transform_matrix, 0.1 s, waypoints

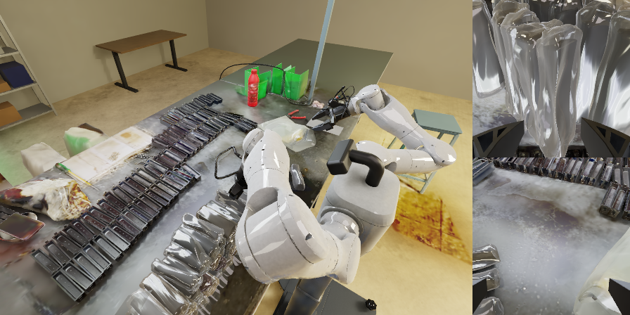R 254 -422 231, 76 28 -59, 36 -93 1, 89. L 339 118 192, 34 1 -94, -4 100 -1, 53. Camera 30 562 819, 44 -62 -65, -82 -57 0
right matrix: 0.549 0.356 0.756 0.254 0.213 -0.935 0.284 -0.422 0.808 0.005 -0.589 0.231; gripper: 0.089
left matrix: -0.938 -0.045 0.344 0.339 -0.044 0.999 0.008 0.118 -0.344 -0.007 -0.939 0.192; gripper: 0.053

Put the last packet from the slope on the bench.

left matrix: -0.940 -0.044 0.339 0.345 -0.043 0.999 0.010 0.119 -0.339 -0.005 -0.941 0.171
